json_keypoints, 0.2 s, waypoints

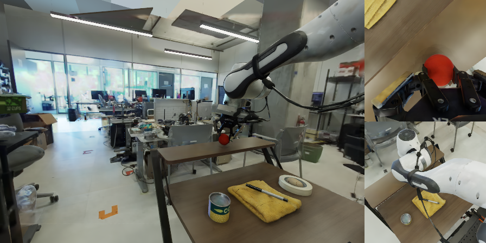R 831 55 167, 20 2 -98, 62 77 15, 43. Camera 267 526 368, 90 -39 -17, -39 -92 3
{"arm": {"points": [807.2, 52.3, 284.3, 812.1, 31.0, 162.3, 850.8, 79.3, 171.4]}}

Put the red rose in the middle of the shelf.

{"arm": {"points": [809.6, 59.3, 273.7, 827.8, 53.1, 154.7, 841.8, 70.5, 158.1]}}
